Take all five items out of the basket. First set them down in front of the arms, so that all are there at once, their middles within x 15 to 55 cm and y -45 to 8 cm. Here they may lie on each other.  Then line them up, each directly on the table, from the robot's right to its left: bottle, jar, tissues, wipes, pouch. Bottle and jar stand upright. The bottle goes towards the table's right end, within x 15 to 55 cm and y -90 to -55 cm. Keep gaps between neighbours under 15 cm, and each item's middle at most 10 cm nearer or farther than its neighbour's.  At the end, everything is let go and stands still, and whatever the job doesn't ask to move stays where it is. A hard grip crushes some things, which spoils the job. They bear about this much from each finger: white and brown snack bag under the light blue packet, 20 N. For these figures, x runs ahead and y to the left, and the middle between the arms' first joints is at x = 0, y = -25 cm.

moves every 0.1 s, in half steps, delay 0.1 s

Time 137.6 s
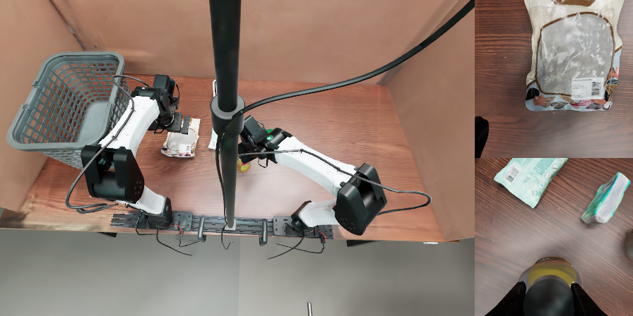C564 R507687351478587544588498547030 L439683369489596526599512497099

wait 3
R512470503500506500500
R524440504500510500500
R547438511504516504500
R558436526511520509500
R572442527513522509500
R555456520511514507500
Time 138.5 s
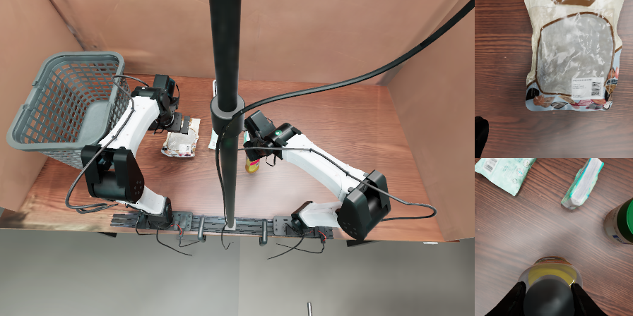C564 R517683350485590541592497540030 L439683369489596526599512497099

R557464518508512505500
R565472514506512506500
R579474513506514504500
R559478508506508504500
R560488504504506502500
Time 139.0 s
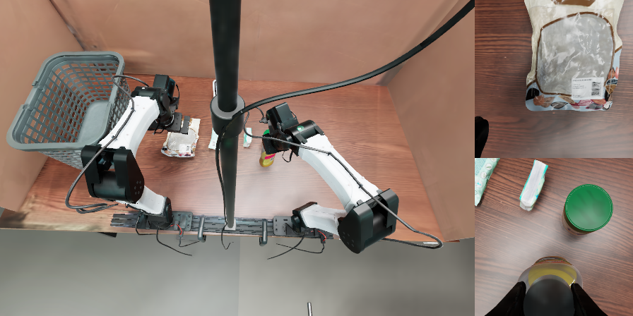C564 R532678354489589545596498527030 L439683369489596526599512497099

R567494508502508502500
R581496509502510502500
R560496504502506500500
R555498512504504500500
R558496524504504502500
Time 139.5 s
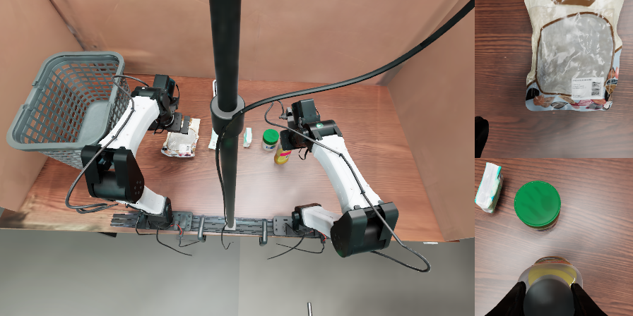C564 R547678356494589546598498518030 L439683369489596526599512497099

R570496535504508502500
R550496535504504502500
R547490545508504501500
R552480559510506503500
R563474570512510501500
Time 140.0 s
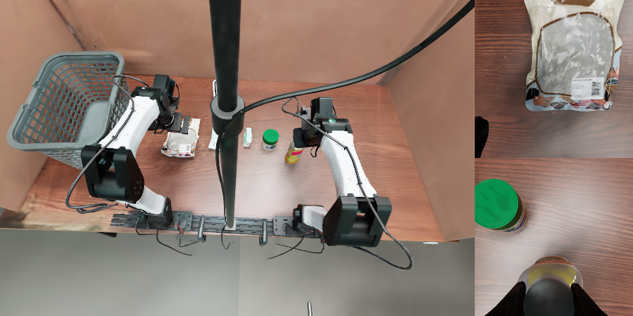C564 R560681360497590544600499510030 L439683369489596526599512497099

R548474559512506501500
R548474559512506501500
R554476565512508501500
R567476574512510499500
R552478559510508499500
